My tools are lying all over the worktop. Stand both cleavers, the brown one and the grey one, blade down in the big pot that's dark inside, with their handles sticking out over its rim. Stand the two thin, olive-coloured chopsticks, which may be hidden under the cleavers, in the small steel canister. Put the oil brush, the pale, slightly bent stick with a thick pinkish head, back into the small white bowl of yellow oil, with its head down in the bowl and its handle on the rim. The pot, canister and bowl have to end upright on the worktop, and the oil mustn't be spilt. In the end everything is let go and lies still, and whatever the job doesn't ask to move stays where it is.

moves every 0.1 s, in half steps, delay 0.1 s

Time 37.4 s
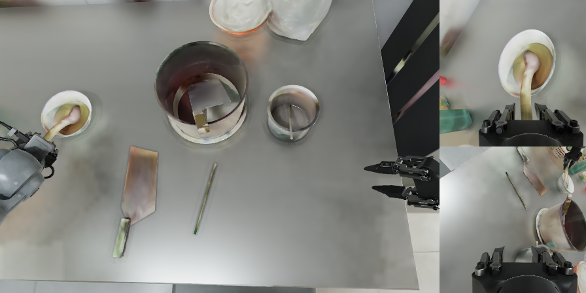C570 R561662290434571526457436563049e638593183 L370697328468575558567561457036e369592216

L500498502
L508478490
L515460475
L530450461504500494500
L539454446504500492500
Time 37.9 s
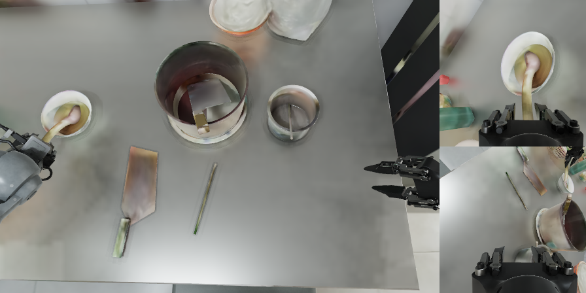C570 R561662290434571526457436563049e638593183 L373689322469575558568560459036e367589211

L543476438504500490505
L551492442505500488505
L551504440505498488500e484494459
L553506443505500486500e486494463
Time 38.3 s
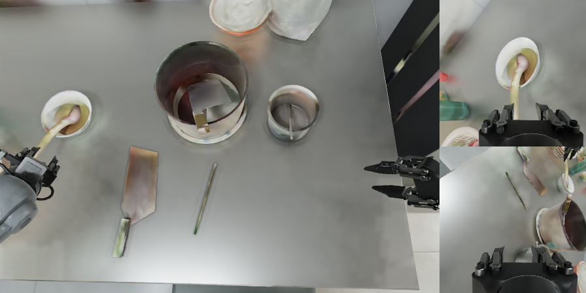C570 R561662290434571526457436563049e638593183 L383688311474575561574556462040e363586202

L551508444505500486500
L547514440505496486500
L553516441505498484507
L553516439505498484507
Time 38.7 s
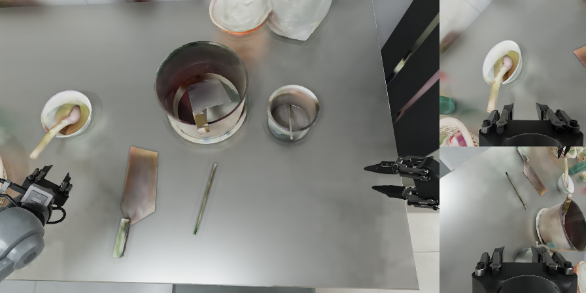C570 R561662290434571526457436563049e638593183 L391689301480574564579550466042e361587195

L549516440505498484505
L551518438505498484505
L549516440505498484500
L551518438505498484500
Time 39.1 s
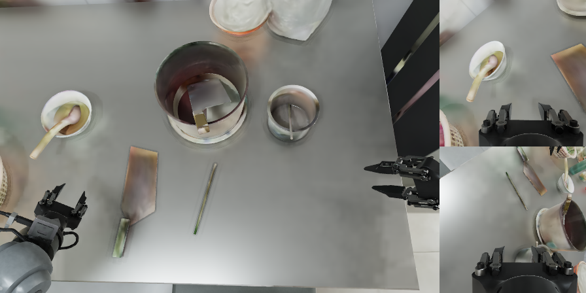C570 R561662290434571526457436563049e638593183 L401692290487573567585543470049e359589187

L547516440507496484500
L549518438507496482500
L549518438507496480500
L549520438509496476500
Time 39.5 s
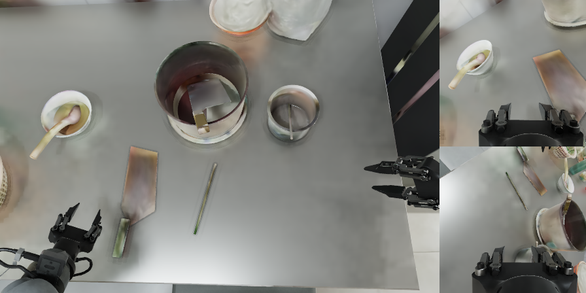C570 R561662290434571526457436563049e638593183 L410694279494569572591533476050e358591180

L547520438509496474500
L534518450505496480500
L528526465507496478500
L525532475513494473500
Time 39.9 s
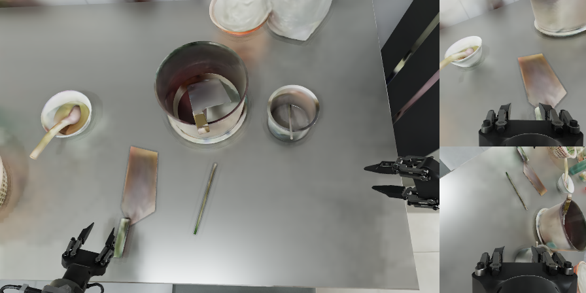C570 R561662290434571526457436563049e638593183 L419697270506562578597515481050e358591177

L513534475505496482500
L503532488502498490500
L502528502504498490500
L500532498504498492500
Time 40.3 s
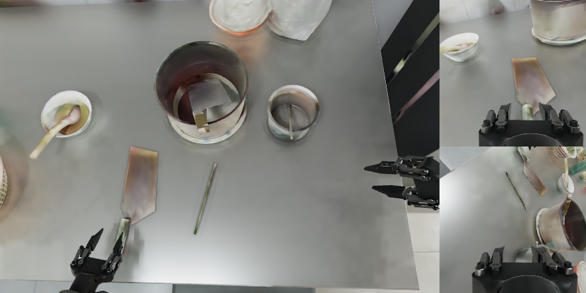C570 R561662290434571526457436563049e638593183 L421702268510559580598506483050e358592182

L498528498502498494500
L498524498500500496500e503512512
L498516500502500496500e502510506
L498510502
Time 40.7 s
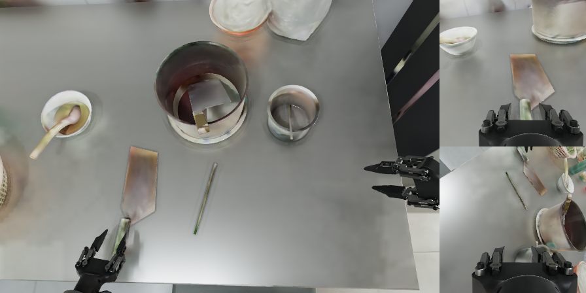C570 R561662290434571526457436563049e638593183 L421707269511557581599502484050e359594187

L500512502502498496500
L500512500
L500514498502500496500
L500508498
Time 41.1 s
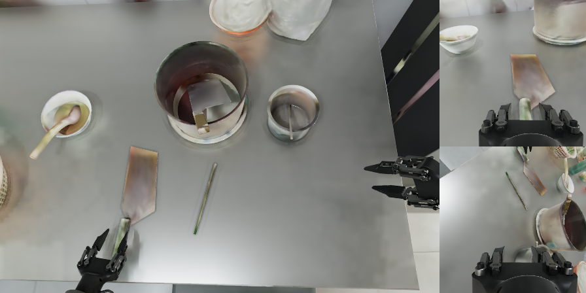C570 R561662290434571526457436563049e638593183 L422708269512556582599500485050e359595189

L496508496
L498504498
L498504498
hold
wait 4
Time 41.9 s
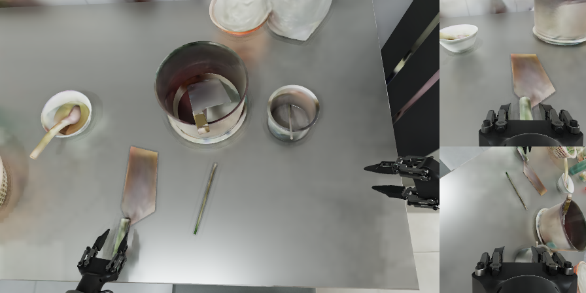C570 R561662290434571526457436563049e638593183 L421709269513556582599500485050e360596191

L502516508
L505534518
L503534520
L499526518
L499518516
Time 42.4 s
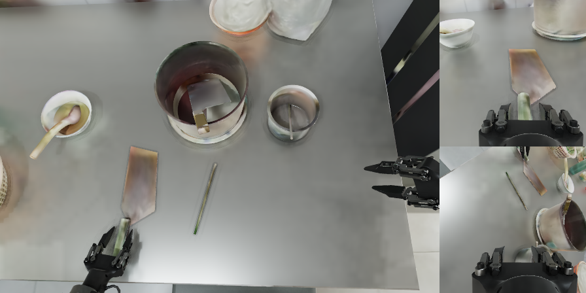C570 R561662290434571526457436563049e638593183 L422716272513556582599499485050e362599197

L499516514e504518504
L498508510500498502460e500514494
L498502504500500502460
L500498500500500500461
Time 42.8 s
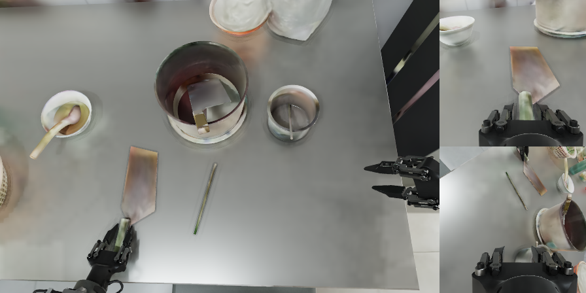C570 R561662290434571526457436563049e638593183 L422718273512556582599500485023e363601199

L498498500500500500478
L498498500500500500478
L498498502500500500478
L500482502498498500490
